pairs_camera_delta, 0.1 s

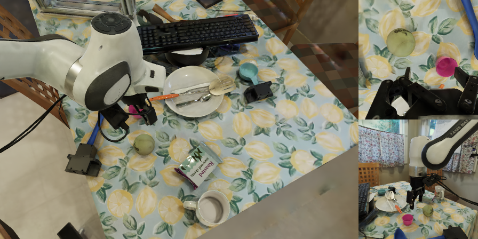R -123 -18 709, -1 46 89, -69 -65 32, 83. Camera 717, 0 -45 -89

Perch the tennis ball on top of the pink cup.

position x=+6 y=+34 z=-20 rotation rx=+0.6 ry=-1.3 rz=-3.3
